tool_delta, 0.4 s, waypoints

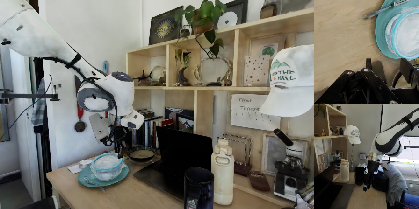R -165 277 664, -16 90 40, -49 -42 76, 50. Camera 490, 0 11 99, 100 0 0

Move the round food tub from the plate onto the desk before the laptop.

R517537636452497508499
